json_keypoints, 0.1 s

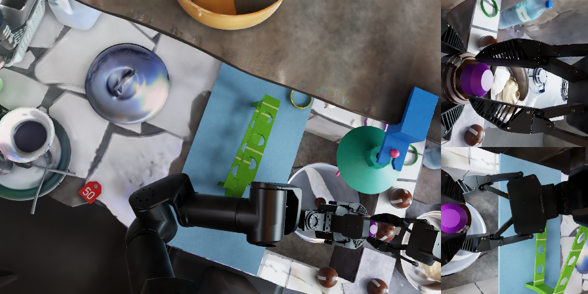R 314 -175 440, 1 62 -78, 100 0 1, 36. L 316 -170 385, 18 -84 -51, -98 -19 -2, 60. Camera 217 299 1380, 16 -7 -98, 33 -94 12
{"right": {"points": [312.7, -249.1, 533.6, 286.1, -174.6, 439.2, 341.6, -174.5, 440.0]}, "left": {"points": [294.1, -69.3, 447.0, 276.4, -177.8, 384.4, 354.7, -162.3, 386.3]}}

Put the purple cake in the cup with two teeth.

{"right": {"points": [313.4, -249.2, 527.9, 282.5, -174.0, 433.6, 348.7, -174.5, 434.8]}, "left": {"points": [294.2, -69.3, 447.2, 296.6, -173.8, 385.0, 334.6, -166.3, 385.9]}}
